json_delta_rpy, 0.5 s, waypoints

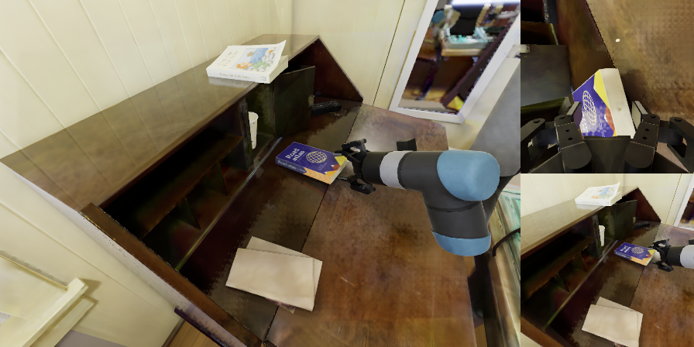R 481 -61 42, 70 -44 -56, -45 32 -83, 58. Camera 423 419 444, 42 -59 -69, -85 -52 -7

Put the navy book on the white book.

{"arm": {"position": {"x": 43.9, "y": -6.0, "z": 21.0}, "rotation": {"roll": -7.4, "pitch": -8.8, "yaw": 23.6}, "grip": 0.69}}
